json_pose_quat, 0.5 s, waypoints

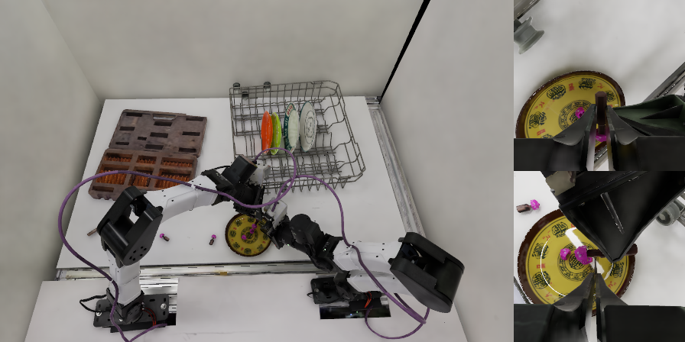R 192 -84 61, 60 69 -41, 75 -66 0, 2. L 233 -72 73, 6 -57 -82, -51 -72 47, 11. Camera -166 -9 984, 52 -7 -85, -10 -99 2
{"right": {"position": [0.192, -0.084, 0.061], "rotation": [0.224, -0.765, -0.347, -0.493], "gripper": 0.002}, "left": {"position": [0.233, -0.072, 0.073], "rotation": [0.282, 0.921, -0.246, 0.106], "gripper": 0.011}}

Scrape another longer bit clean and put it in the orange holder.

{"right": {"position": [0.193, -0.076, 0.067], "rotation": [0.230, -0.762, -0.349, -0.495], "gripper": 0.000}, "left": {"position": [0.233, -0.070, 0.071], "rotation": [0.279, 0.923, -0.246, 0.104], "gripper": 0.000}}
